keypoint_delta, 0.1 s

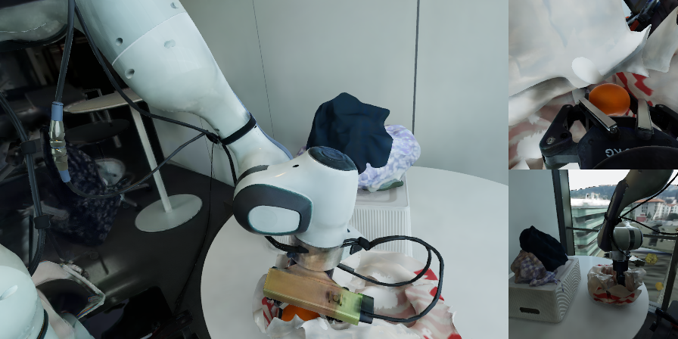R 4 506 409, -22 97 5, -92 -23 32, 76. Camera 571, -7 40 91, 99 17 0

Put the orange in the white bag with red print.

R502501498470493516534508495
